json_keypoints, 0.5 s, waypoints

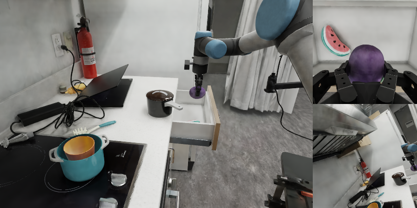R 597 -525 200, 0 -1 -100, 29 -96 1, 58. Camera 375 444 614, 39 -81 -45, -90 -43 0
{"arm": {"points": [596.2, -523.5, 319.8, 585.3, -487.4, 199.4, 608.2, -561.8, 200.2]}}

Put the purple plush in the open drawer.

{"arm": {"points": [594.4, -509.8, 194.4, 589.3, -491.8, 74.4, 600.2, -527.8, 74.5]}}
